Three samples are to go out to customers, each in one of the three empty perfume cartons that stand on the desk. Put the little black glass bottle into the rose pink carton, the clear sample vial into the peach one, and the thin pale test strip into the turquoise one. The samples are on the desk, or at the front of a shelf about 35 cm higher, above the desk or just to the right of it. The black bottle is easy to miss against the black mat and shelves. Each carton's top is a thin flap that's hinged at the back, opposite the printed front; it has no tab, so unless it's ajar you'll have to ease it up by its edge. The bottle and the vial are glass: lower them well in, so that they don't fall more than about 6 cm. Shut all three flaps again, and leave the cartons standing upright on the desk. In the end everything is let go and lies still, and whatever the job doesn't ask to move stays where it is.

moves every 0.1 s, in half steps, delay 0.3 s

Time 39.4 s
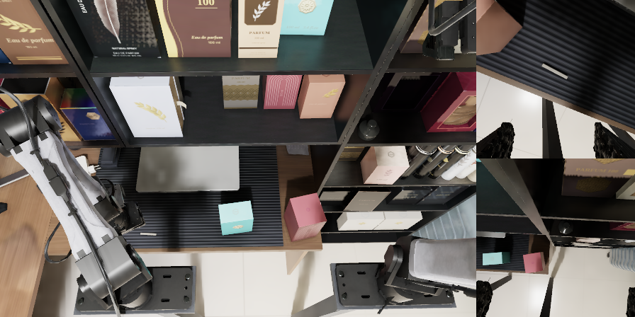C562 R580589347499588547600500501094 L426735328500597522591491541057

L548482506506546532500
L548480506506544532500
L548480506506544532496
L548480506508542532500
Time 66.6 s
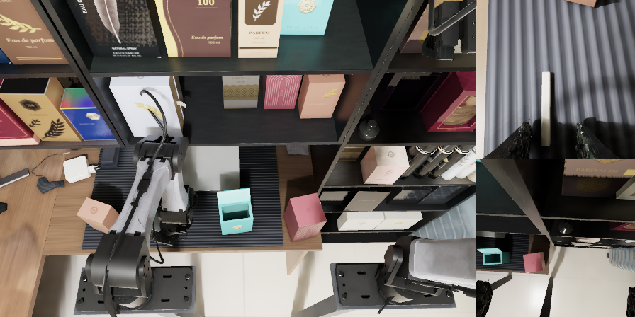C562 R580589347499588547600500501094 L432776334439579505508501600034

L500500500500500500492
L500500500500500500492
L500500500500500500492
L500500500500500500493
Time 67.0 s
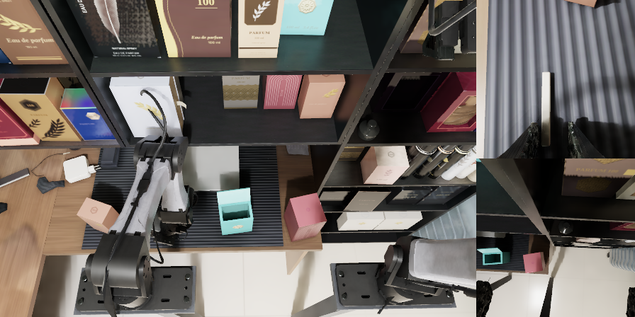C562 R580589347499588547600500501094 L432776334439579505508501600021

L500500500500500500494
L500500500500500500495
L500500500500500500495
L500500500500500500495
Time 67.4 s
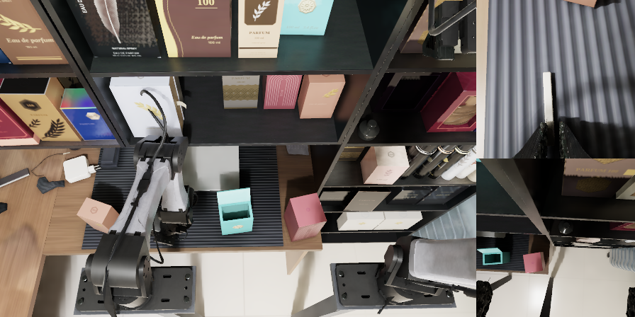C562 R580589347499588547600500501094 L432776334439579505508501600011

L500500500500500500495
hold
L500500500500500500506
hold
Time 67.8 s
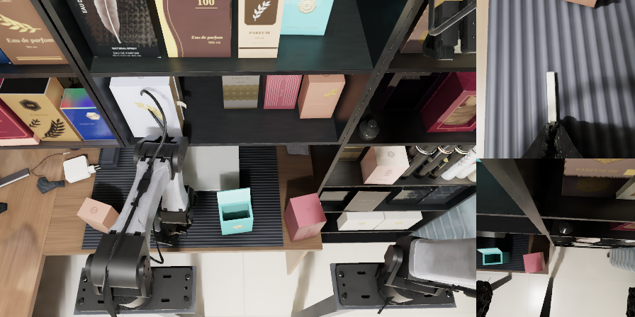C562 R580589347499588547600500501094 L432776334439579505508501600005

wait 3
L501482514502500498500
L503466528506500498500
L513446529504506500500
L522432535506512500500
L528440539504526502500
L532452540502538504500
L530464534498546508500
L527464527496550510500
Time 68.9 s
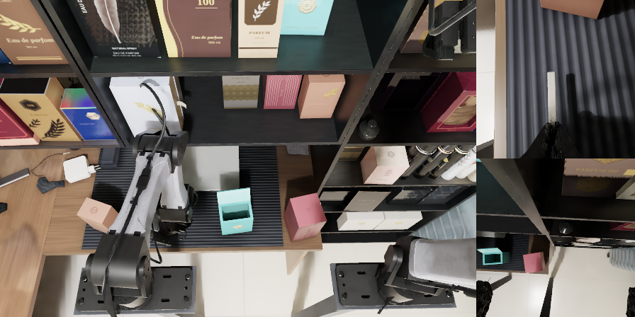C562 R580589347499588547600500501094 L433770332439579504511504599005

L526462533496554510500
L528458539498554510500
L530458545498554510500
L534456548500556508500
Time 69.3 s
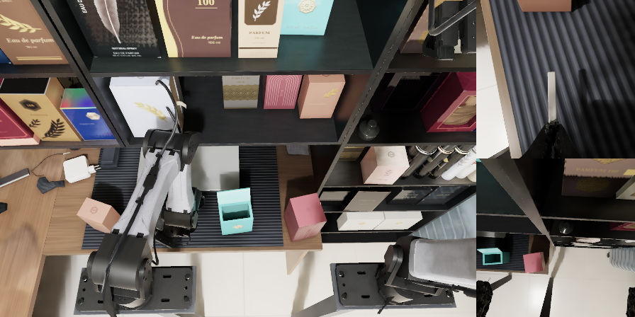C562 R580589347499588547600500501094 L437767331439579512532510594005

L534458548500556508500
L534458544500556508500
L536458544498556508500
L538458544498556506500
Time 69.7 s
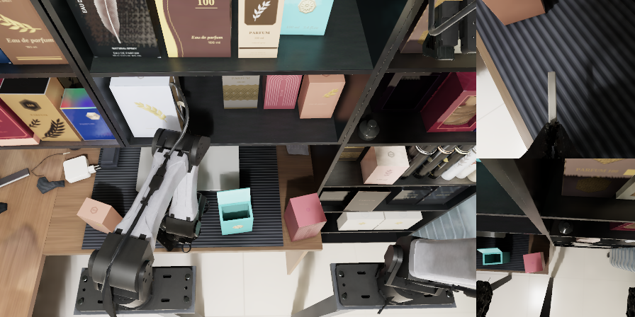C562 R580589347499588547600500501094 L440763331441578522555519581005

L542458546500556506500
L544458546500556504500
L548460542498558502500
L548460542498558500500
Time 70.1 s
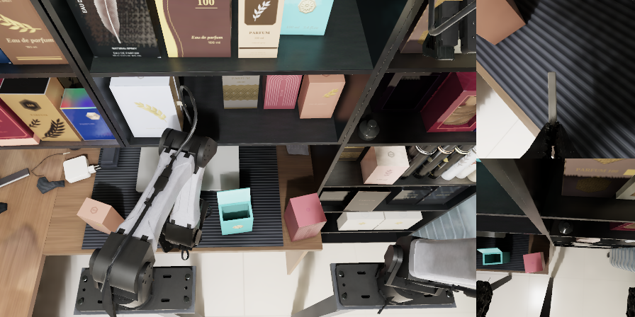C562 R580589347499588547600500501094 L443759330444577531573529562005

L552462543498558500500
L554462543498558500500
L556460543498558500500
L556458543498558498500
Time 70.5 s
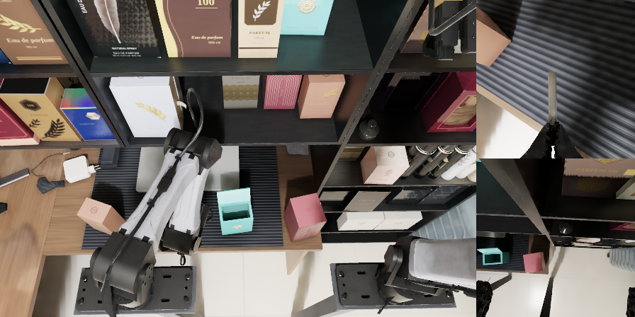C562 R580589347499588547600500501094 L446755330450577539585536538005

L556458541498558498500
L556460539498560498500
L558460539498560498500
L558458537498562498500
